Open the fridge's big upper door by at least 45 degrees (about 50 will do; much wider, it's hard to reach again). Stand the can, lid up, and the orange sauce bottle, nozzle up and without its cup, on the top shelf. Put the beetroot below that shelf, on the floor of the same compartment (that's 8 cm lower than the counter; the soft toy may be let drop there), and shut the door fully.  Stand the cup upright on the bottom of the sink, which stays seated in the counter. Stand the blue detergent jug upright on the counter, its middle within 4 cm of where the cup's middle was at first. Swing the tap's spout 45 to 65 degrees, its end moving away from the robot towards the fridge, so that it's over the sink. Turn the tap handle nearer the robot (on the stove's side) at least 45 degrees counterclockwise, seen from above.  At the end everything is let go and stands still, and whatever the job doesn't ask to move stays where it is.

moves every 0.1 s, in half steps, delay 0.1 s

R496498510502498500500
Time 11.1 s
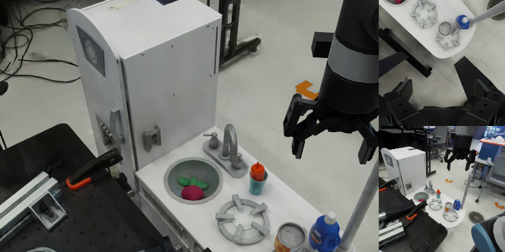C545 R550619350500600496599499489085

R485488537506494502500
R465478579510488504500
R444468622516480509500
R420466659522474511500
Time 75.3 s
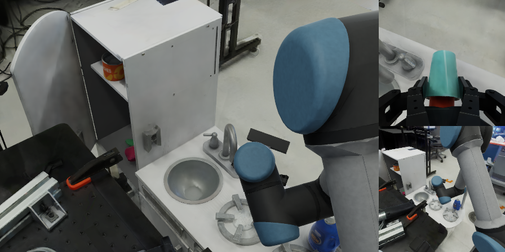C545 R543708415521581555588508454043

R493480478507524518490
R491478478507526518490
R491480478507524518490
R494488490511546530490
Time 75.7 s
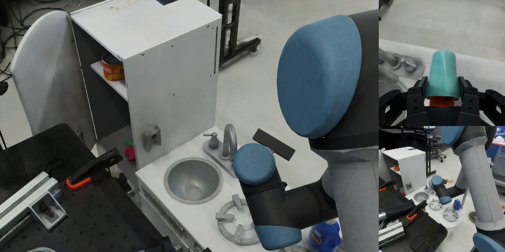C545 R542705411521581555579519441043

R498496496518568547490
R498498502522588559490
R498498500524588559490
R498500500522588561490
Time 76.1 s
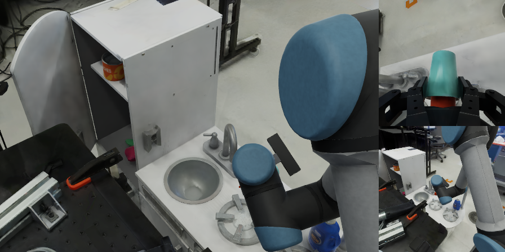C545 R542704410521581555534546418043

R500498502524588561490
R500500502522588561490
R500500502522588559490
R498500502522588559490
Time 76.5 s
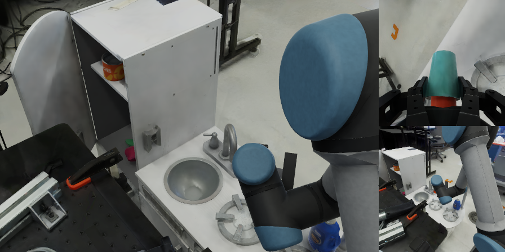C545 R543704410521581554468558425043

R498498502524588559490
R498498502524588559490
R500498502524588559490
R500500502520580555490
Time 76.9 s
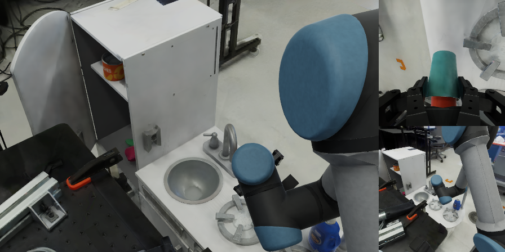C545 R543704410521581555417544466043

R498500502518572551490
R498500502511540528490
R498500502506518512490
hold
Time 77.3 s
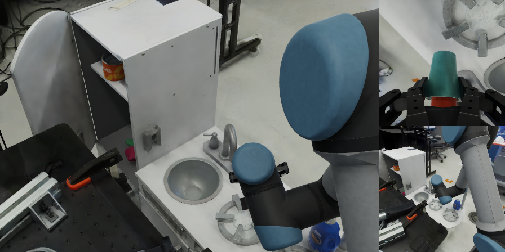C545 R543704410521581555404526498043

hold
hold
R472504501502500498490
R410508497512502494490
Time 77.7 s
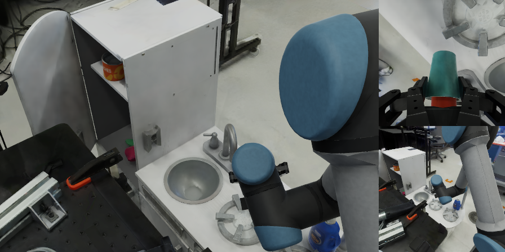C545 R542704410521581555404526498043

R352510487522504493490
R359508479522504495490
R420504485512502498490
R478502495
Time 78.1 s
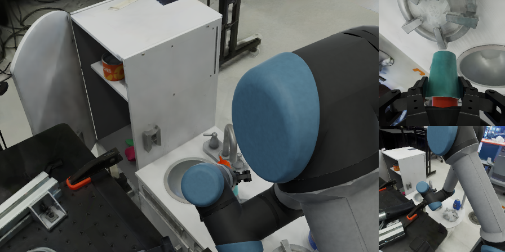C545 R520705407525573564404529503043

R500502500
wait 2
R475512529506504508490
R425534587521512531490
R383556636534520551490
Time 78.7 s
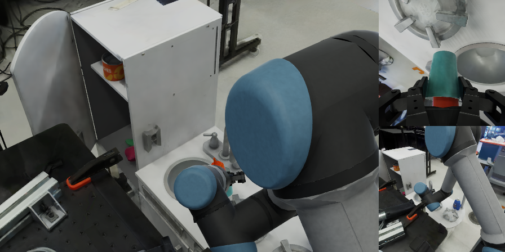C545 R515707413522572566403524507043

R394554624532518551490
R442532564517508529490
R483510517504502508490
hold
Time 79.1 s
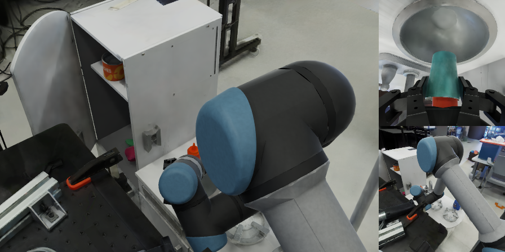C545 R502714428512566574401500516043

hold
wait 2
R498510500
R498522500
R500532500
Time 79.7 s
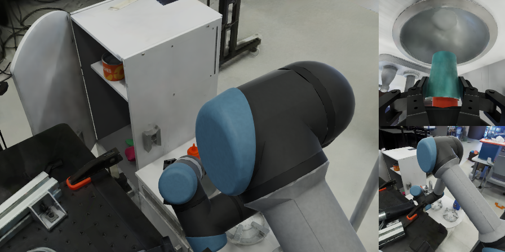C545 R502716428512566574401500516043

R500534500
R500536500
R500536500
R502532500
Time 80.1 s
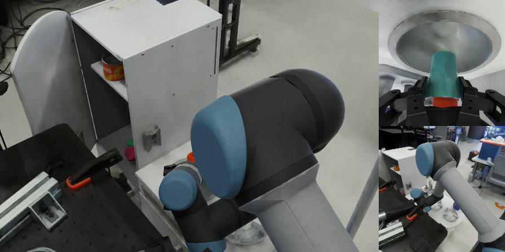C545 R502721428512566574401500516043

R502530500
R500532500
R500536500
R502538500
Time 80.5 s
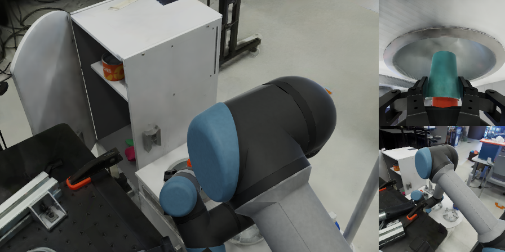C545 R502727428512566574401500516043

R502538500
R502536500
R500526500
R502516498
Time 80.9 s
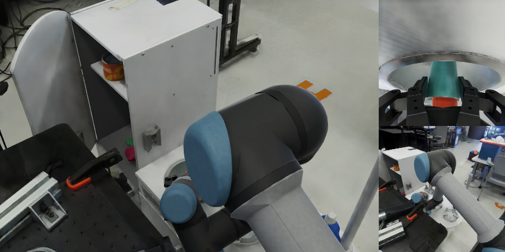C545 R502732428512566574401500516043

R502512500
R502512500
R502512500
R502508498
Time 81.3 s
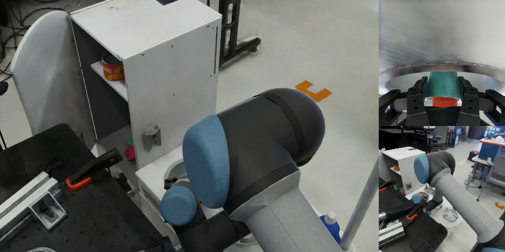C545 R502734428512566574401500516043

R502506498
R502504500500500500523
R502504500500500500523
R500504500500500500523
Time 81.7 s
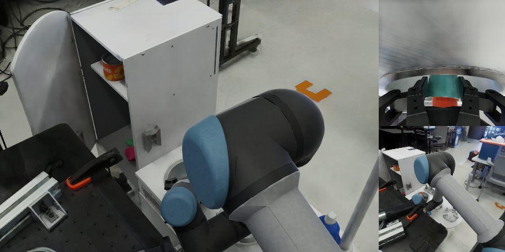C545 R502734428512566574401500516049

R500502500500500500516
hold
hold
hold
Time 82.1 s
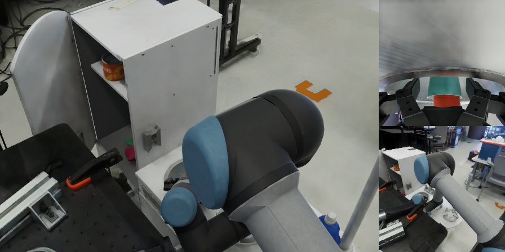C545 R502734428512566574401500516065

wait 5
R498490492502500500494
R498480486504500500494
R497472482504500500495
R495468484504500500500
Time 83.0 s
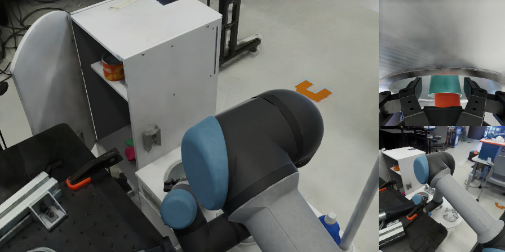C545 R502733426512565575401500516059

R493466484506500498500
R495464482506500498500
R495466484
R495466484506500500500
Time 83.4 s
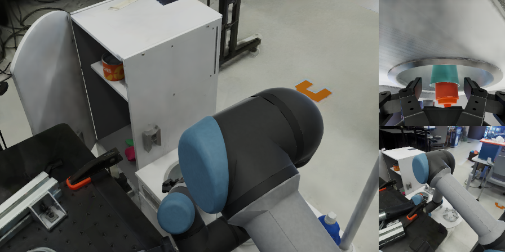C545 R502728423513563577401501516060

R493466484508500500500
R493464480510500500500
R493464480510500500500
R493464480510500498500
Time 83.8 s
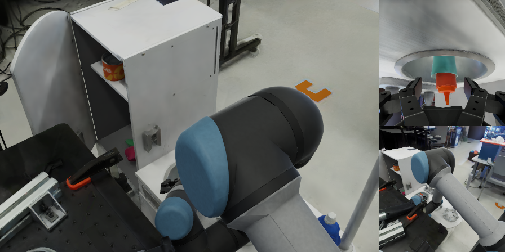C545 R501723420513559580401500516060

R495466480510500498500
R495468482508500498500
R496476490506500500500
R496484496
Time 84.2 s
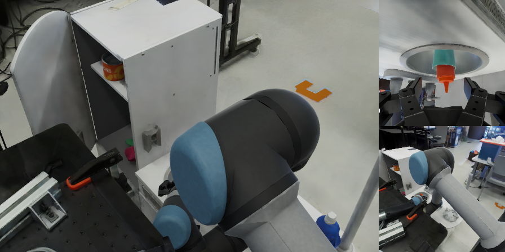C545 R500719416514555582401501516060

R496490500
R498492500
R498492502
R498494502
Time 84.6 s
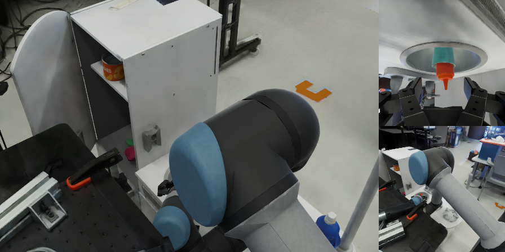C545 R500718416514555583401500516060

R498496500
hold
hold
hold
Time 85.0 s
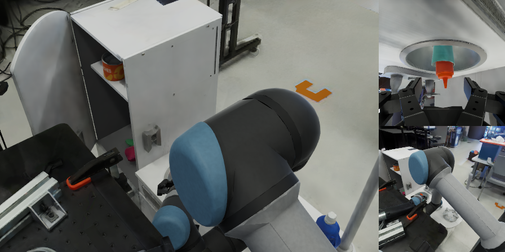C545 R500718416514555583401500516060

hold
R500508510500500500493
R501514520500500500493
R501520528500500500494
R503524526
R503526526
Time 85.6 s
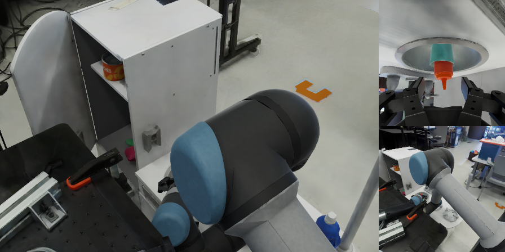C545 R499720421514554583401500516053

R503528524
R503526526
R505528526
R507522520
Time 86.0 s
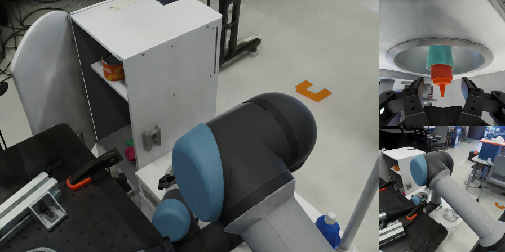C545 R500723425514554583401500516053

R506520514
R504518510
R504516508
R504512502
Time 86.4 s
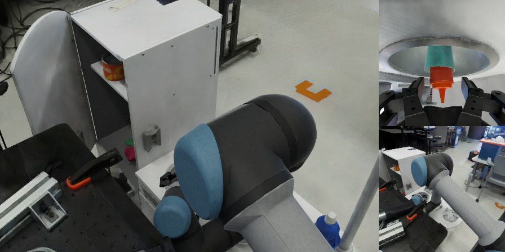C545 R500725428514554583401500516053

R504510500498500500460
R502510498498500500460
R502510498498500500460
R502508498500500500464
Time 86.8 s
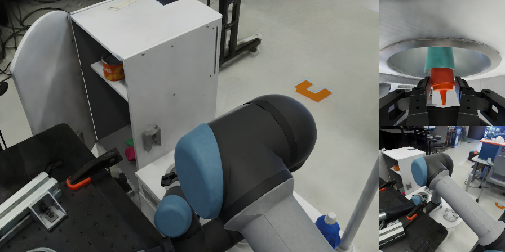C545 R500725428514554583401500516032

R502508498500500500468
R502508498500500498469
R502506498498500498469
R502506498
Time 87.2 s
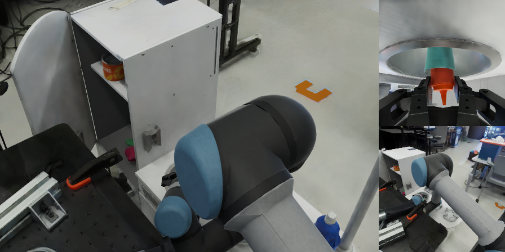C545 R500725428514554583401500516032

R502506498
R502506498
R502506498
R502494498
R502482498
R502472498
